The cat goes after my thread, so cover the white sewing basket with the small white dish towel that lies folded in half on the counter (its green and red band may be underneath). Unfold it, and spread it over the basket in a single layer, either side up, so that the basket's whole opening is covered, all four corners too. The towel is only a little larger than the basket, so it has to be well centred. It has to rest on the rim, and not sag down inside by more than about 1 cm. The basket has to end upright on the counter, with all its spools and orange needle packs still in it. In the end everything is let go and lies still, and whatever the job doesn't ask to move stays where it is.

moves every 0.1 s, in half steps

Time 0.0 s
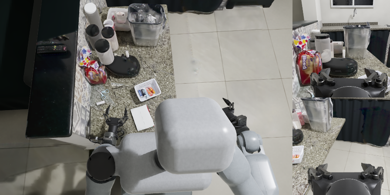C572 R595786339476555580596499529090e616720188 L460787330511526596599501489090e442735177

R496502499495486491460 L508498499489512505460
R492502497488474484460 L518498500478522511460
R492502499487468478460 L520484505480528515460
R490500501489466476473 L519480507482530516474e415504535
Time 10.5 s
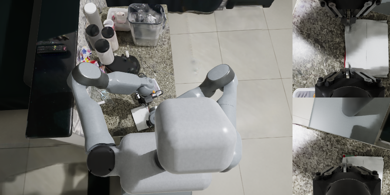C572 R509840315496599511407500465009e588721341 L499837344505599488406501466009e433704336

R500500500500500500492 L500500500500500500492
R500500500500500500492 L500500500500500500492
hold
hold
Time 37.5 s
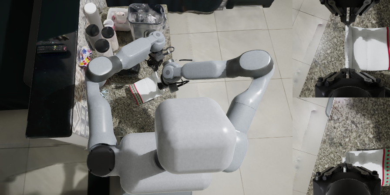C572 R524807361495599511407500462008e605680336 L513804390506599488408501462008e447703340

R452450483 L459454476e451444491
R459462490 L462466485
R478482495 L479486489
R492492499 L493494495
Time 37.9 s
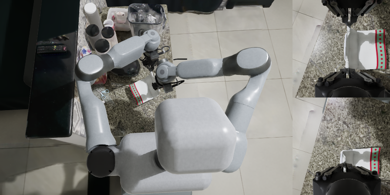C572 R517801359495599511408500461008e600677337 L507798388506599488407501463008e441696338

hold
hold
hold
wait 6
R471468488500502500500 L472468486
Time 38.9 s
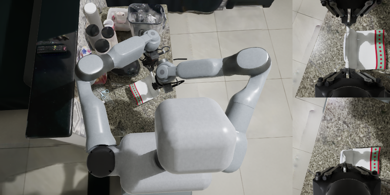C572 R517800358495599511407500462008e599676337 L506797387506599487407500463008e439694338

R443436474500504500500 L443436474500504500500
R416412468 L427414472
R416410466 L432412468e431418460
R414412466 L430414466e436412453
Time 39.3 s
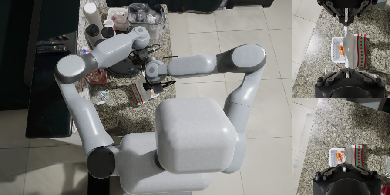C572 R504785352496599511407500464008e590668337 L492781381506599487407501464008e425683331

R412414468 L422416467
R412418466 L420422465
R412420464e434468495 L422424465e442432436
R423462469e437490504 L433464471e459444448
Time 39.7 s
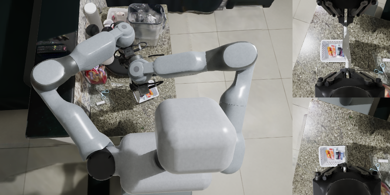C572 R488770346495599512407500464008e579661336 L477766374506599487407501464008e413671321

R431502476 L440504478
R468546486 L472550484
R493566493 L500566498
R508550497 L508548499e520500515
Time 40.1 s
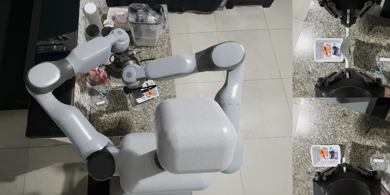C572 R482777344495599512407500463008e573664338 L472774372506599487407501464008e411671319

R530534504e529534512 L527530510e537490523
R548526519e553534509 L551520525
R548524515 L548520521
R550520517 L548518521
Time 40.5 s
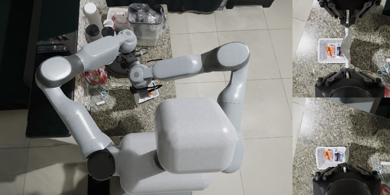C572 R490782347495599512407500462008e579669340 L480779375505599487407500464008e419671324

R560518522 L559518528
R546514518 L546512520
R546518516 L542516520
R554524519e555526495 L553522525
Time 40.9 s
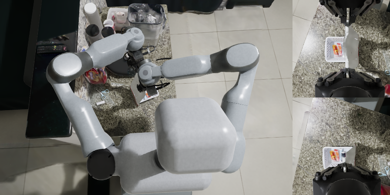C572 R499785351495599513407500462008e588671339 L489782379505599488407500464008e426673329

R548522517e547524496 L548520517e545510524
R539524513 L538522517
R535528513 L530526520
R537530511 L534530515
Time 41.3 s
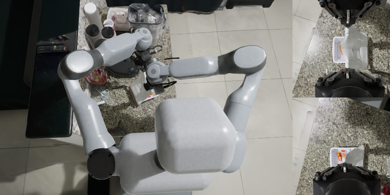C572 R507789354495599512407500463008e595674338 L497787382505599487406500465008e434676334

R522518503 L519516509
R516516502 L517514508
R514518504 L517516510e507526509
R518520504 L519518507e505530509
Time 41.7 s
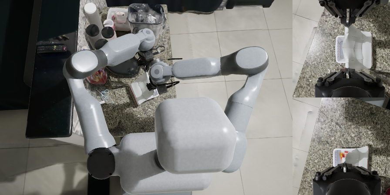C572 R511792355495599512407500463008e598676337 L500790383505599487407500464008e437680335

R514516504 L515514506
R512514504 L511512506
R510512501 L511510506
R510512501 L511510506
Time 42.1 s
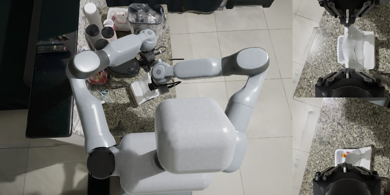C572 R513795356495599512407500463008e599677337 L502792384505599487407500464008e439682336

R510512503 L511512508
R508510501 L509510505e499520504
R506506501 L506504503e496516501
L504500503
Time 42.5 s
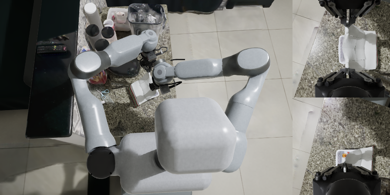C572 R514796356495599512407500463008e600678337 L503793384505599487407500464008e439685337

hold
hold
hold
hold
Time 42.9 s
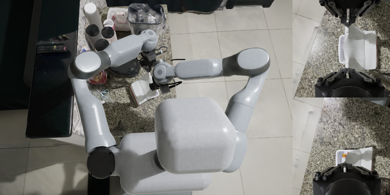C572 R514796356495599512407500463008e600678337 L503793385505599487407501464008e439685337

hold
hold
hold
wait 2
R514522504 L516522504
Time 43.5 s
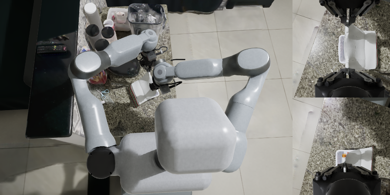C572 R514797356495599512407500463008e601679337 L504794385505599488407501464008e440686337

R527542510 L529542508
R539560509 L537560509
R541564512 L532564514
R527542506 L519542509e517546506
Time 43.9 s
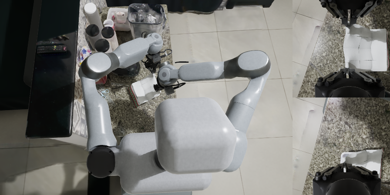C572 R520807359495599512407500462008e604684337 L510804387505599488406500465008e447693340

R524542505 L517542508e514550504
R519550509 L521550511
R522550505 L520548505
R516540502 L514538504
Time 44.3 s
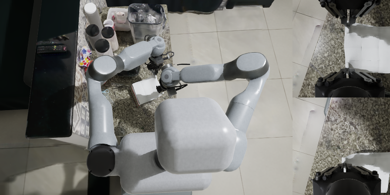C572 R524816360495599512407500462008e605689337 L514812389505599488406501465008e451702341

R511534506 L509534507
R512534504 L508534503
R508526503 L506528503e506530499
R506520501 L504522503e502528498
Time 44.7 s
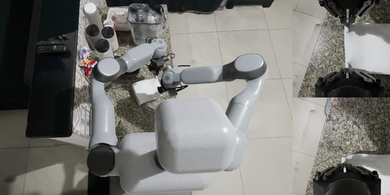C572 R526821361495599512407500463008e605692337 L515818389505599488406500465008e454707341

R504518501 L506518501
R502516500 L504514503
R502514500 L504514503
R500514500 L502514500
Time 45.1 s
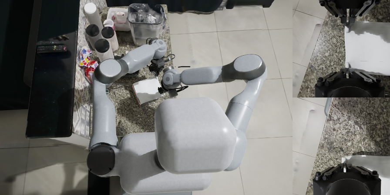C572 R527824361495599512407500463008e605694338 L516821390505599488407501464008e455709340

R500514500 L500514500
R498510500 L500512500
R498504500 L500506500
hold
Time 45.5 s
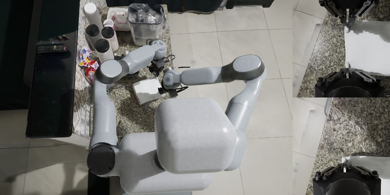C572 R527826361495599512407500463008e605695338 L516823390505599488407501464008e456711340

hold
hold
R498500500500500500527 L500502500500498500527
R498500500500500500527 L500500500500498500527
R498500500500500500520 L500500500500500500520
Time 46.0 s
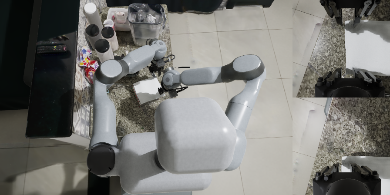C572 R527826361495599512407500463031e605695338 L516823390505599488407501464031e456710340

R498500500500500500505 L500500500500500500505
hold
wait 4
R500468500 L500468500
R500436500 L500436500
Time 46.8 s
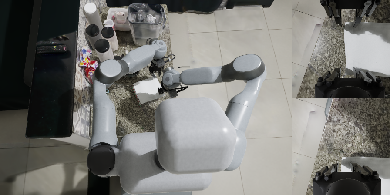C572 R527823360496599511407500463033e605693337 L516820389505599487407500464034e455708340

R497402506 L499404504
R499390508 L502394502
R499428510 L502434502
R499470510 L502476502
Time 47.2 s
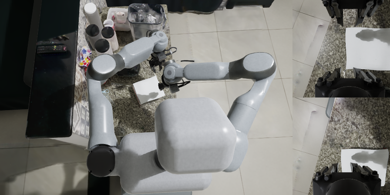C572 R526808361495599512407500463033e609684335 L517804390506599488407501464034e452699341

R502496500 L497502495
L496502497
hold
hold
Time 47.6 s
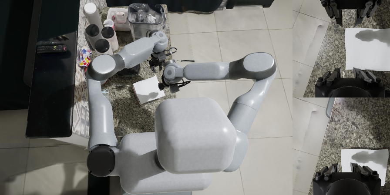C572 R526807361495599512407500463033e609684334 L516804390505599488407501464034e451699341

hold
hold
hold
hold
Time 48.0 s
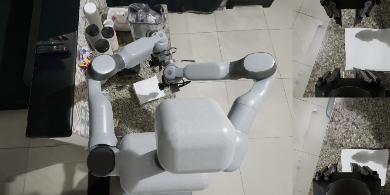C572 R527807361495599512407500463033e609684334 L516804390505599488407501464034e451699341

hold
hold
hold
hold
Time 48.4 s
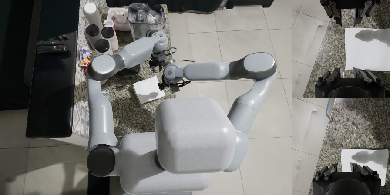C572 R527807361495599512407500463033e609684334 L516804390505599488407501464034e451699341

hold
hold
hold
hold
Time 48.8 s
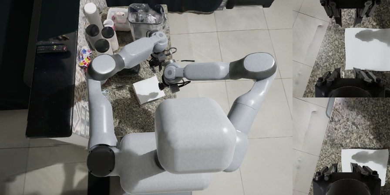C572 R527807361495599512407500463033e609684334 L516804390505599488407501464034e451699341

done
